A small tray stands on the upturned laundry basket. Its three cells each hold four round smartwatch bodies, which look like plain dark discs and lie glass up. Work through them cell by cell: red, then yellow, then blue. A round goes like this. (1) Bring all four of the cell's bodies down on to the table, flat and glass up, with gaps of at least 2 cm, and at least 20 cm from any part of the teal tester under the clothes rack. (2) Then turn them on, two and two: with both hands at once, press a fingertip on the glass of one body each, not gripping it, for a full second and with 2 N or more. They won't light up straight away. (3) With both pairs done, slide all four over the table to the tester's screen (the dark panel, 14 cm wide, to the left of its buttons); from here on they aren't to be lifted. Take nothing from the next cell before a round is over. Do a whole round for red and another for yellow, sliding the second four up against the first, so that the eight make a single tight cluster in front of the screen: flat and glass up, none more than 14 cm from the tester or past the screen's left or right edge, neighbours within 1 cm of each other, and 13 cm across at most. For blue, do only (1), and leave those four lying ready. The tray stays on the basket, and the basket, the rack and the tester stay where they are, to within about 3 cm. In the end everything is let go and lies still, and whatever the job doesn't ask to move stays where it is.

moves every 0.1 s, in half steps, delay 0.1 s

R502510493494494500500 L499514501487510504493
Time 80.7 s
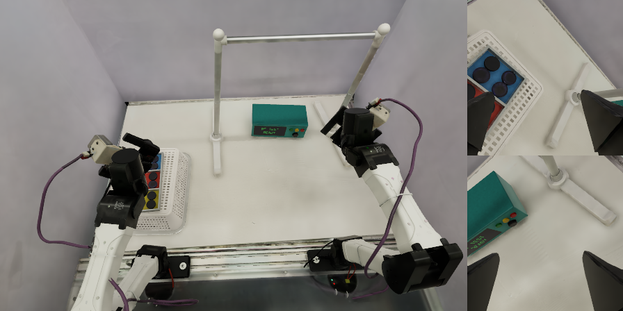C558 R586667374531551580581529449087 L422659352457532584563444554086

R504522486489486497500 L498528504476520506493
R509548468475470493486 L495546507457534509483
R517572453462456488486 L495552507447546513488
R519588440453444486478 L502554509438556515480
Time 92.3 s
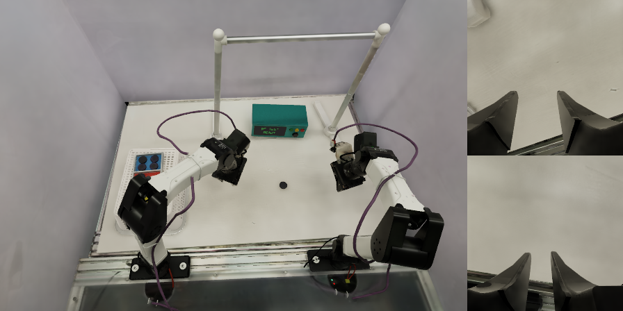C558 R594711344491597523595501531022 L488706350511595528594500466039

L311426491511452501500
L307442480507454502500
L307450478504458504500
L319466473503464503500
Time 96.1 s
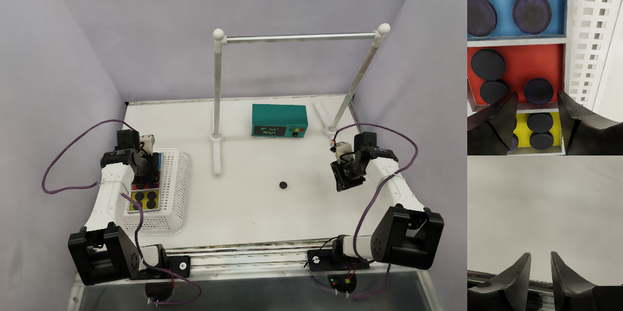C558 R594711344491597523595501531022 L422701346496593537599500510039

L499524493
L499520490
L499518490
L499518487
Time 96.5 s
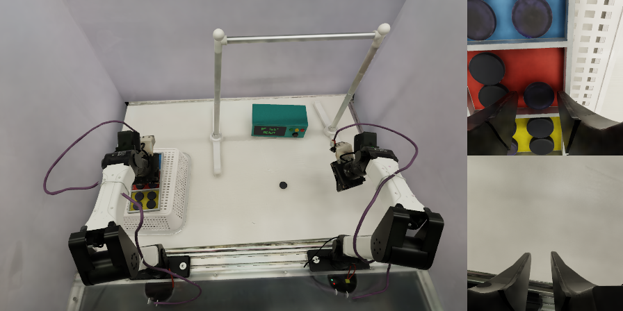C558 R594711344491597523595501531022 L422702346496593538599500510039

L499518487
L501516489
L500508494
L500504497
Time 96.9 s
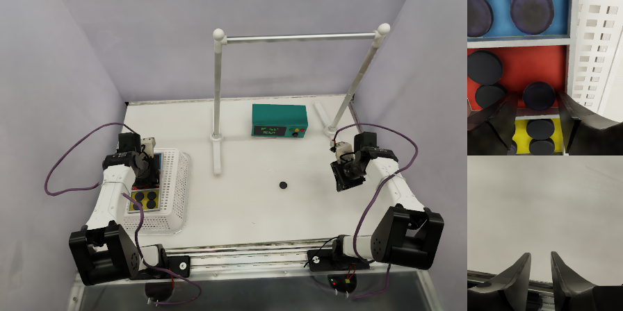C558 R594711344491597523595501531022 L422704345496593536599500511039

L500504497
L500504497500498500481
L500504497500498500481
L500504497499498499486
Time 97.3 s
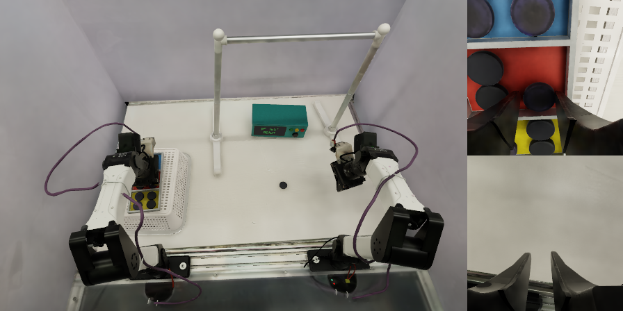C558 R594711344491597523595501531022 L422704345496593537599500511031

L500504494497500500492
L500504494497500500492
L500504494497500500492
L500488494
L500474494
L519444497497502500490
L538414500497504500490
L596418513500516500490
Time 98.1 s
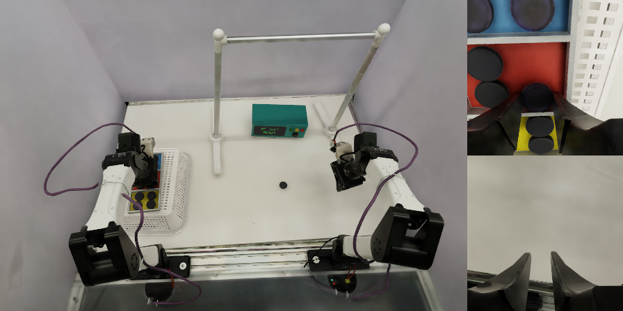C558 R594711344491597523595501531022 L422702345496593535599500512028

L648442517500528500490
L683484512496536498490
L689502512494534500490
L680512523500530500490
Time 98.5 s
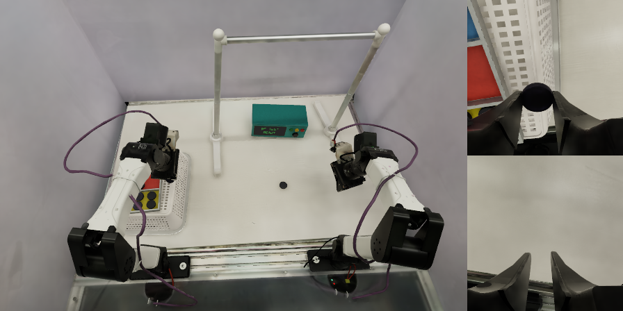C558 R594711344491597523595501531022 L444696347503594535600500494028

L678516533506528500490
L679526540509528498490
L682530546513528496490
L687532549513530494490
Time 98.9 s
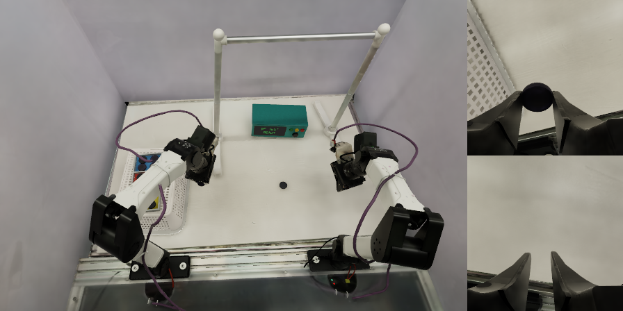C558 R594711344491597523595501531022 L471703347507596529597501475028

L693532549515532492490
L697530548513534491490
L697530545513536491490
L689530539512534492490
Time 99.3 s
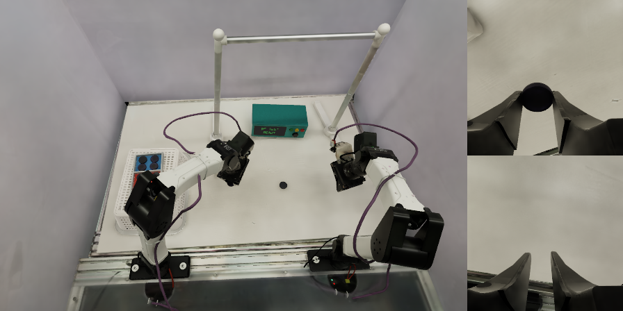C558 R594711344491597523595501531022 L498713352512595527591501458028

L680528534512534492490
L652532527509528492490
L629536521507524493490
L590540513506516495490
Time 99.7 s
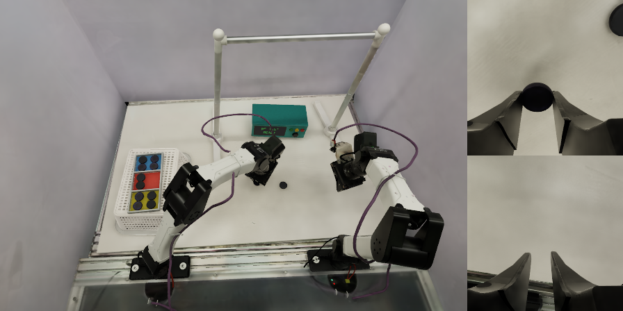C558 R594711344491597523595501531022 L522723356517595527584501446028

L565540509506512495490
L544528504506508495490
L537516505507508493490
L532504503507508493490
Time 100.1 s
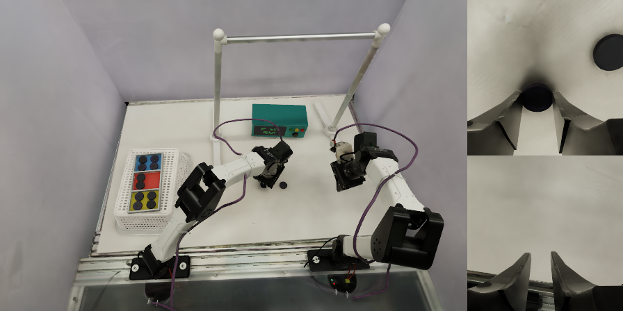C558 R594711344491597523595501531022 L528731358518595527583501444028

L527500500506508495490
L523500495503508497490
L519500494501508499490
L517500492501508499490
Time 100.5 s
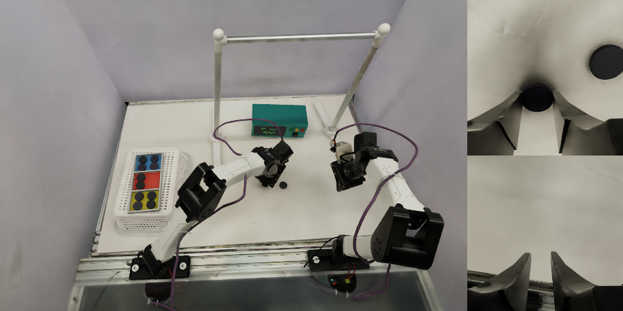C558 R594711344491597523595501531022 L530731359520594529583500444028

L517500492501508499490
L517498492501506499490
L516498494
L513498496
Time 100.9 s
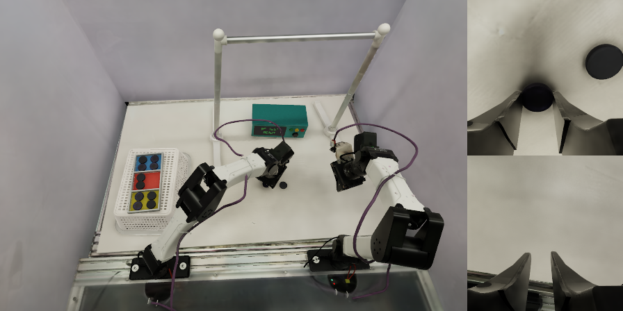C558 R594711344491597523595501531022 L531731358520594529582500442028

L506498500
hold
hold
hold
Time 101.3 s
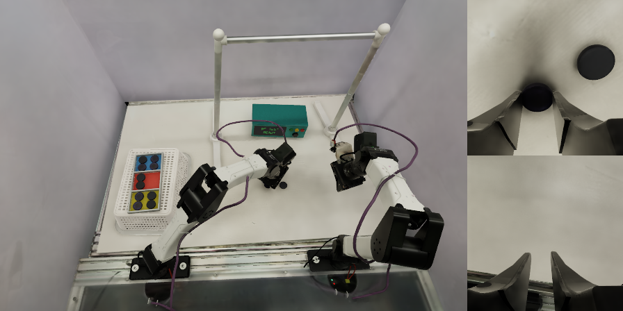C558 R594711344491597523595501531022 L532731358521593529581500441028

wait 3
L499498501500500500514
L499496501500500500512
L500480500500500500510
L500464500
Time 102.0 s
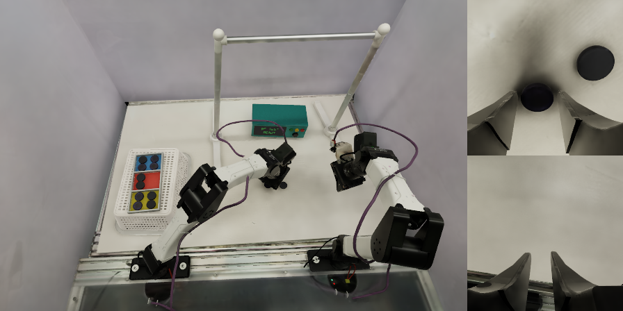C558 R594711344491597523595501531022 L532731358521593529581500441040

L482428498500498500500
L462402497500494500500
L401392489499484501500
L353376493501472499500
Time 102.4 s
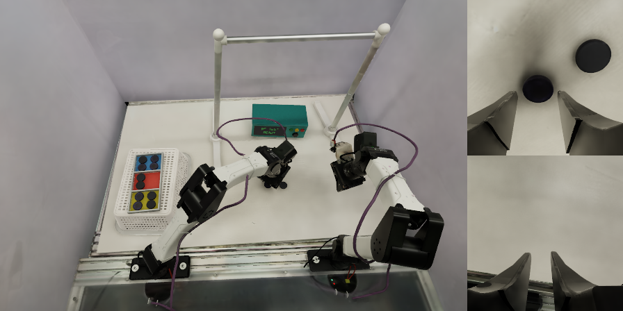C558 R594711344491597523595501531022 L531728357519594527581501441040

L312370498506462495500
L296382501506456495500
L298404497506454497500
L302426487503456500500
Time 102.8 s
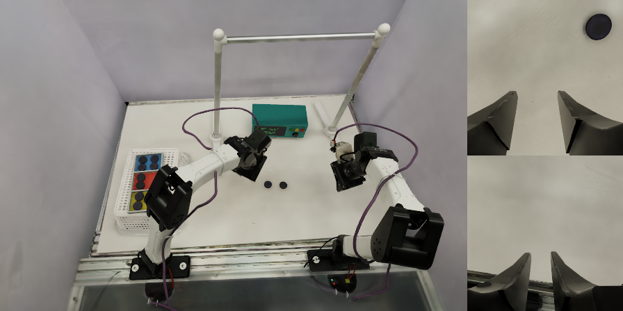C558 R594711344491597523595501531022 L505711357516594531589500455040

L301436480501456501500
L299436477501458501500
L296438477501458501500
L296442474500462503500
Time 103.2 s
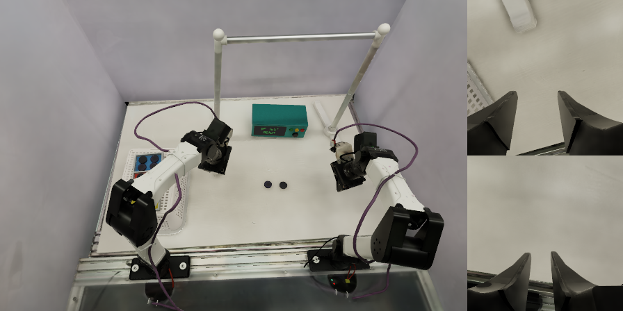C558 R594711344491597523595501531022 L476701357509593535597499477040

L298462467497464503500
L301478462494468503500
L312496460493472501500
L325504462494474500500
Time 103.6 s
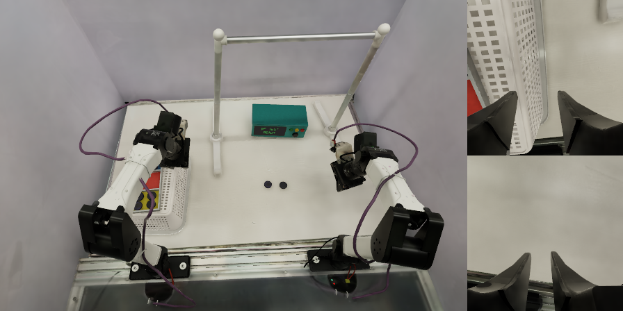C558 R594711344491597523595501531022 L443693357499593538600500501040

L353510466497484500500
L374510468499492499500
L406514474
L424520482501508499500
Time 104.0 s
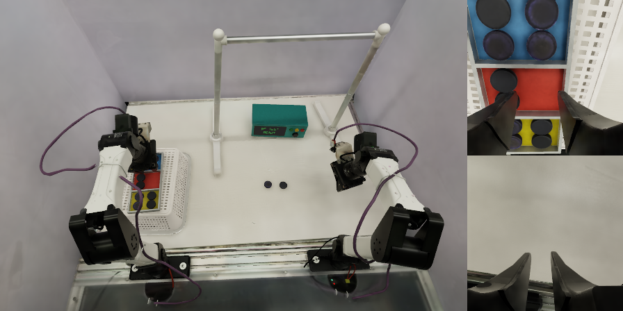C558 R594711344491597523595501531022 L418695354494594535599501516040

L457528488501510499500
L479536495501510499500
L494530497500508497500
L499520499
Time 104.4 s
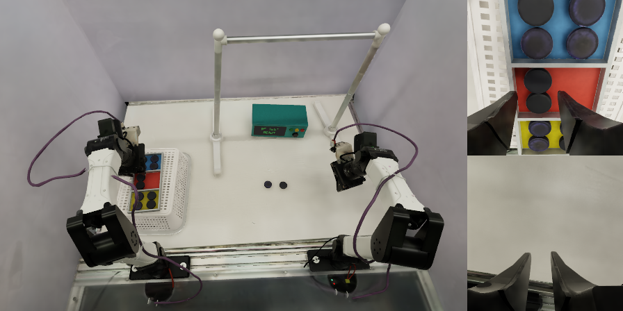C558 R594711344491597523595501531022 L410697352494594535599501514040

L499512499
L499508499
L499508496
L499508496
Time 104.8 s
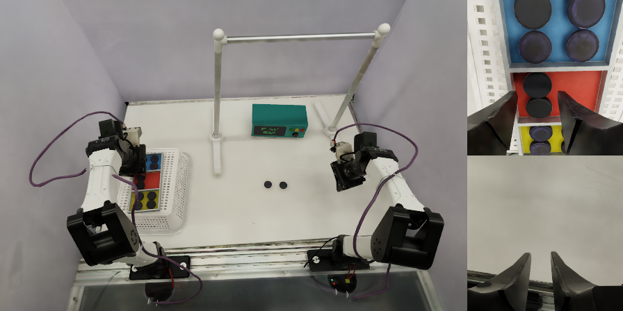C558 R594711344491597523595501531022 L410699352496594535599500512040

L500504497
hold
L500496500
L501496499
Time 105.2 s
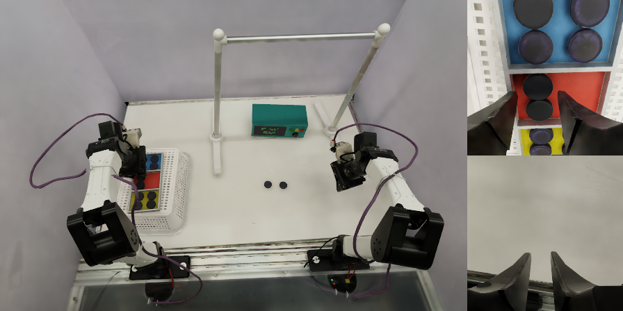C558 R594711344491597523595501531022 L410700352496594535599500512040

L501496499
L500496497
L501494499
L501494499
L501496499
hold
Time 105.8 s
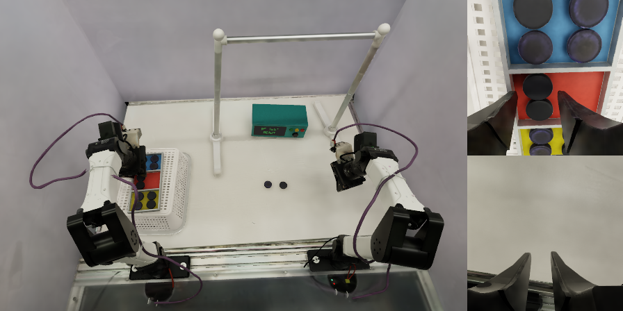C558 R594711344491597523595501531022 L410700352496594535599500512040

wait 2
L501510499
L501520499
L501526499
L500526503
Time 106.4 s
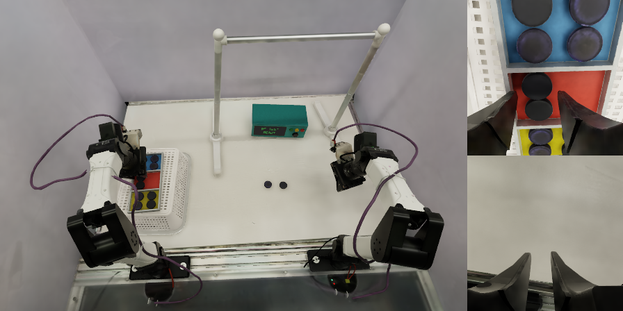C558 R594711344491597523595501531022 L410701351497594534599499512040

L498518507
L498512510
L498506510
L500504508
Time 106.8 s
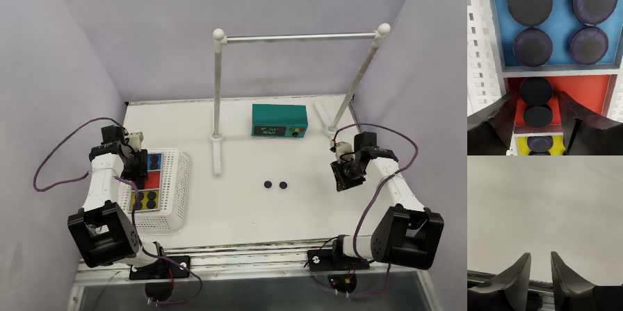C558 R594711344491597523595501531022 L410704351497594534599499512040

L500504506
L500504506
L500504503
L501504501
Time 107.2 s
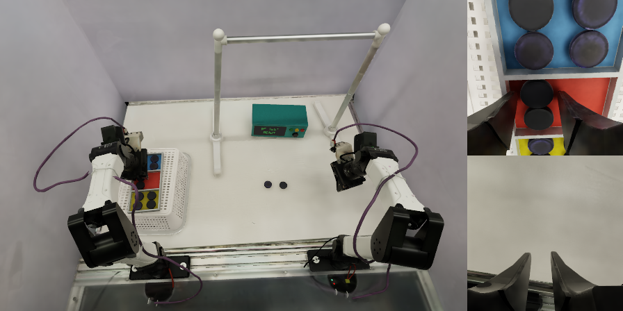C558 R594711344491597523595501531022 L410704351496593536599500512040

L501504501
L500504500
L500504500
L499504499
L501504499
L500504497
L501504499
L499504499
L499504499
L499504499
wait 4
L501502499500498500480
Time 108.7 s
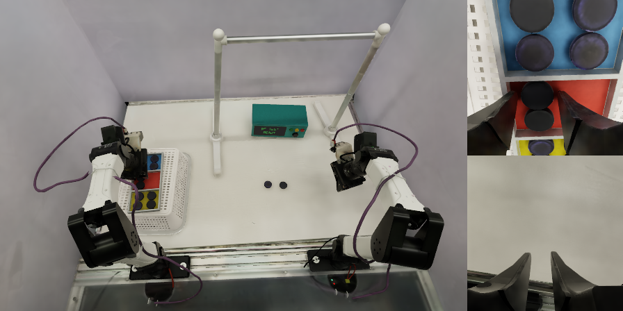C558 R594711344491597523595501531022 L410704352496593536599500512040

L501502499500498500480
L501502499500500500485
L500504494497500500492
L500502494497500500492
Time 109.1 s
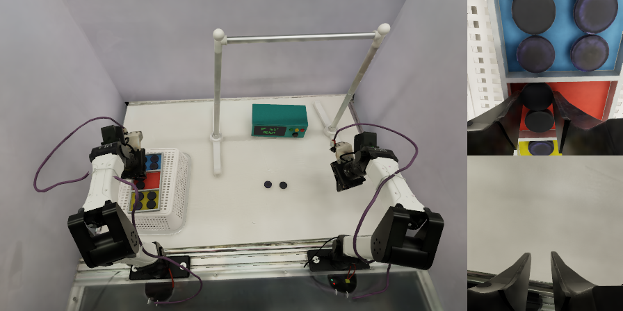C558 R594711344491597523595501531022 L410704352496593536599500513028

L500502494497500500492
L502488496
L500472494
L521442497497502500490
L543414499497506500490
L600416509501514501490
L647438510503522500490
L681468503500524500490
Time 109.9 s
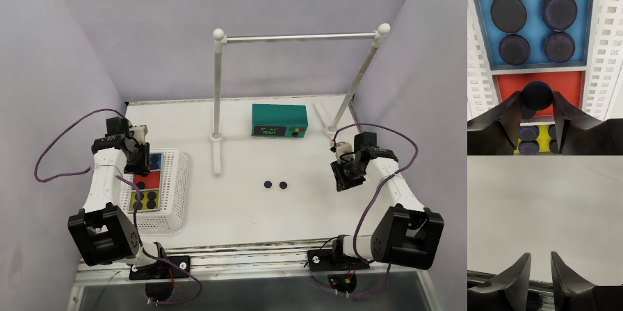C558 R594711344491597523595501531022 L419697354498593536600500507028

L687472501501522499490
L678486506504516502490
L672502511506514500490
L666528522506514500490
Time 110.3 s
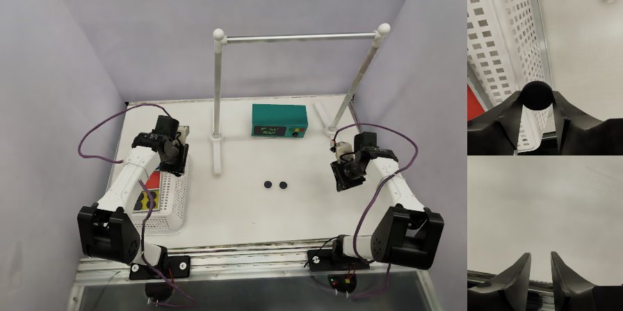C558 R594711344491597523595501531022 L450697353505594532599499487028

L664544532510514499490
L664550541514516498490
L669552547516518497490
L667546551517518492490
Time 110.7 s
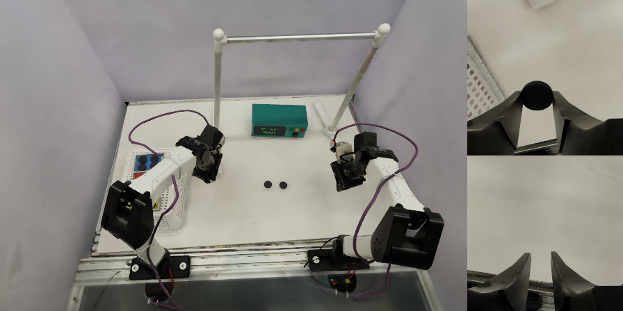C558 R594711344491597523595501531022 L475710352506596527596501474028

L663542552519518491490
L641540548518512490490
L621538544516508491490
L586536541516504491490
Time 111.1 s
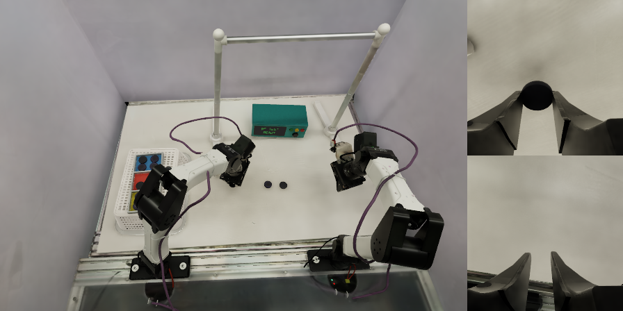C558 R594711344491597523595501531022 L497724354510596527593501463028

L559534538515500492490
L535518533515498492490
L524510530513498494490
L517500522512498495490
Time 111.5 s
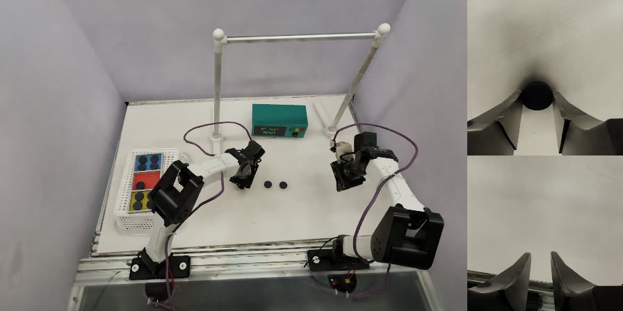C558 R594711344491597523595501531022 L505731357512595529592500462028

L511500515509498498490
L508500512
L505500509
L505500509
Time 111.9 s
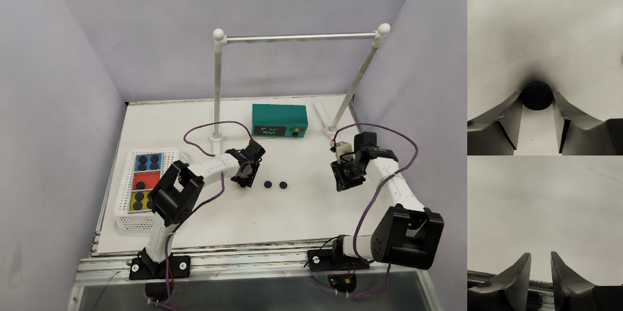C558 R594711344491597523595501531022 L506731358513594532593500462028

L504500507
L504500507
L504500507
L504496507503500500514
L505492506503500500512
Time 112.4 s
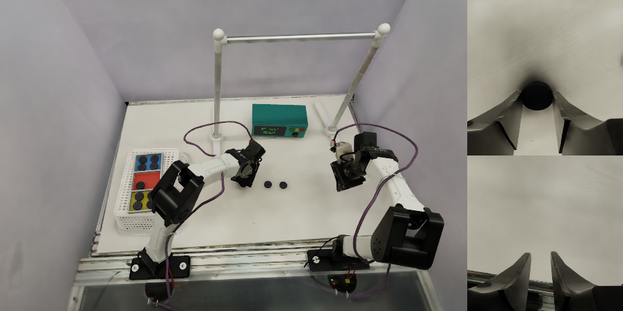C558 R594711344491597523595501531022 L506731358513594532593500462028

L504478507503500500510
L501464504
L489428502501498501500
L477394502501494501500
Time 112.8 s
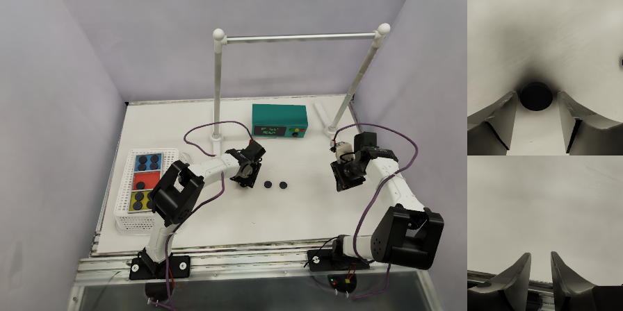C558 R594711344491597523595501531022 L506731358513594532593500462040

L431368495504486499500
L391346493507478496500
L348344490510470496500
L321360484507466499500
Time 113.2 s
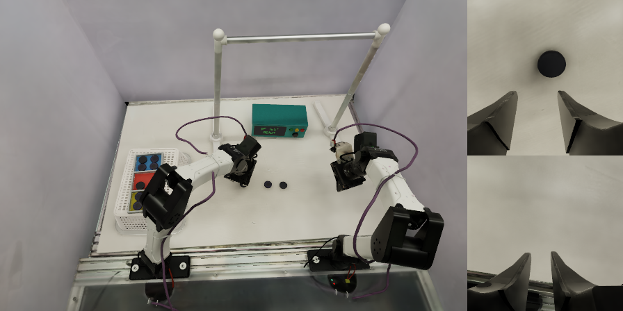C558 R594711344491597523595501531022 L498719356511594532594500467040

L316388472501468501500
L316404464498472504500
L315416460498474504500
L315422454497476503500
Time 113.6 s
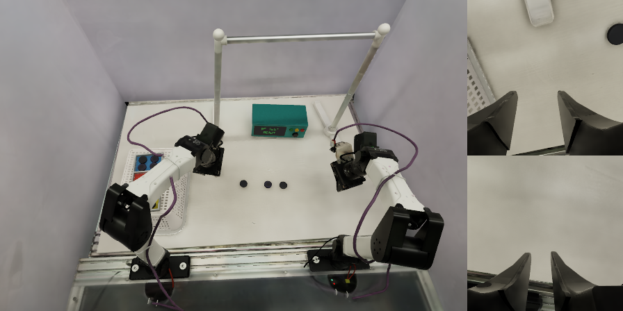C558 R594711344491597523595501531022 L471703355505593536599499488040

L316440451497480503500
L317456450497482503500
L330476449496486501500
L344486453497488500500
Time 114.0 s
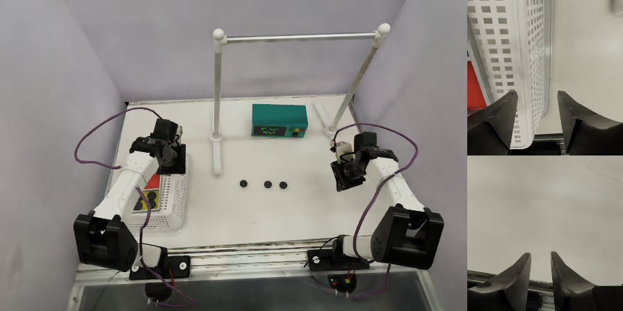C558 R594711344491597523595501531022 L441696351497593537600500507040

L370490461499496499500
L390492468501502499500
L416496476504510499500
L434502481504514499500
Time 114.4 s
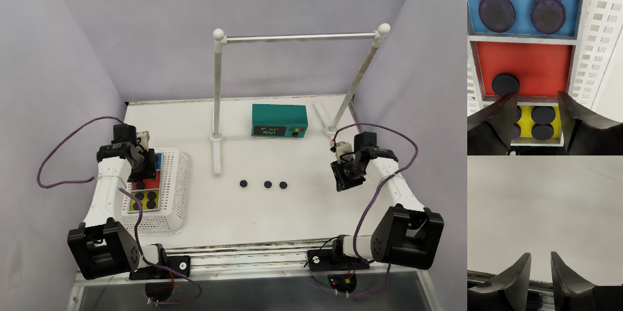C558 R594711344491597523595501531022 L418697346493594533598501519040

L462504491506516500500
L482504500508514500500
L494498508508512500500
L498492510510510499500
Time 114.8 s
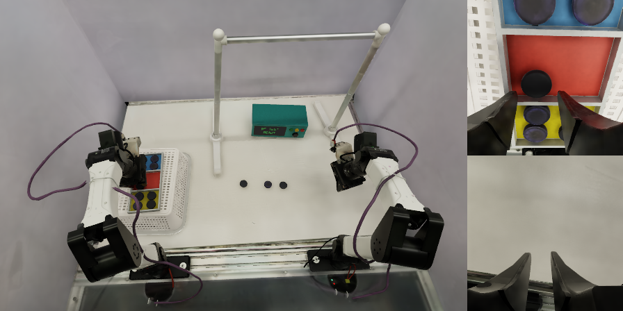C558 R594711344491597523595501531022 L412701342494595531599501516040

L497482511510506499500
L497482508508506500500
L498482507508504500500
L497482506508504500500
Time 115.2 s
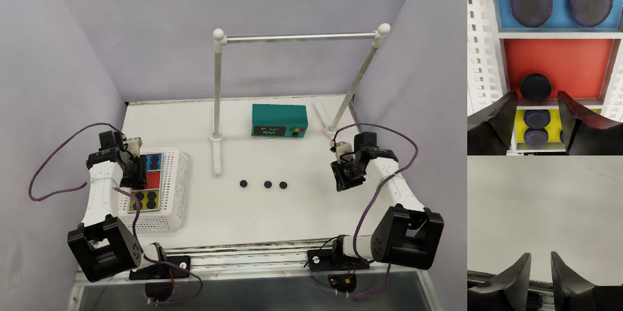C558 R594711344491597523595501531022 L412701343495594532599500514040

L497484506508504500500
L497484506506502500500
L500484506506502500500
L501488504
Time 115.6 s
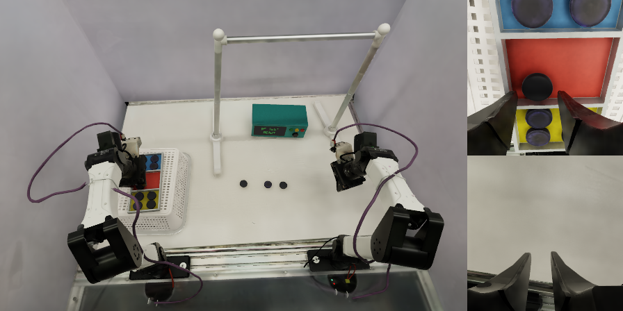C558 R594711344491597523595501531022 L411701343496594534599500513040

L501490504
L498490504
L498492504
L499496501
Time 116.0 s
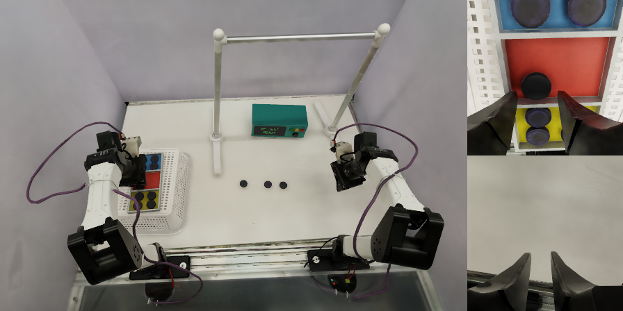C558 R594711344491597523595501531022 L411700344496593536599499512040

L500500500
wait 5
L502512496
L500522494
L502530493
L500536494
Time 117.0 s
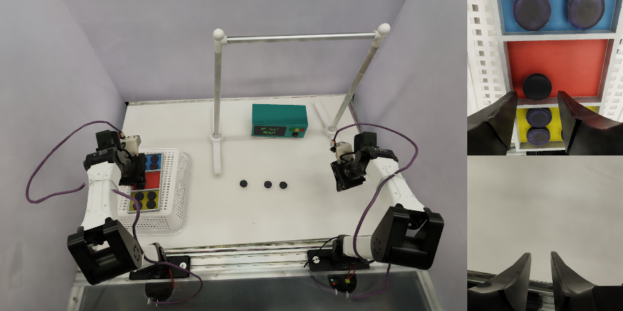C558 R594711344491597523595501531022 L411699344496593536599500512040

L500532494
L499526499
L499520499
L499516499
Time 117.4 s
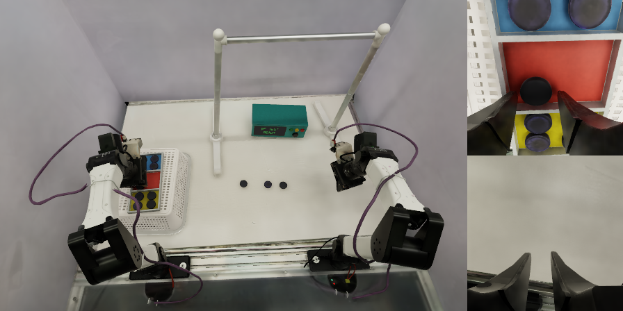C558 R594711344491597523595501531022 L411702343496593535599499512040

L500514497
L500512497
L500512497
L500510497
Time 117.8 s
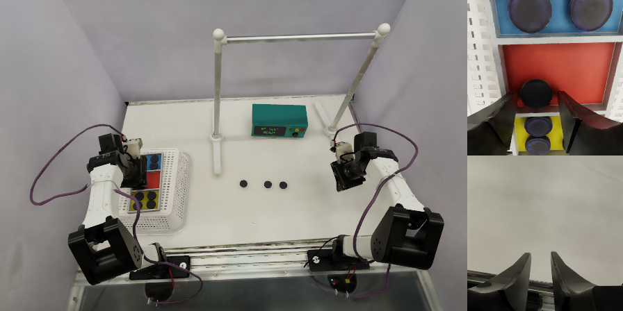C558 R594711344491597523595501531022 L411703344496593536599499512040

L499506499
L499506499
L500506497
L500506497
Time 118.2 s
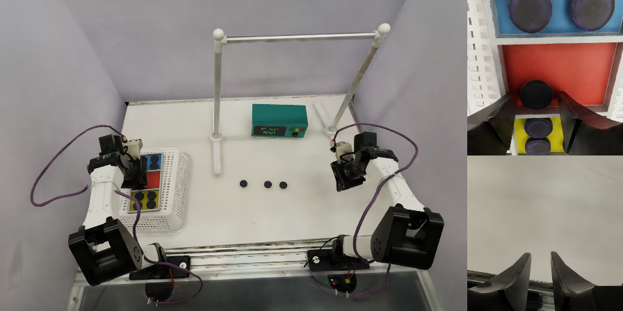C558 R594711344491597523595501531022 L411704344496593537599500512040

L500506497
L500506497
L500504497
L500504497
L500504497
L500504497
L500504497
L500504497
L500504497
L500504497
L500504497
L500504497
L500504497
L500504497497502500480
L500504497497502500481
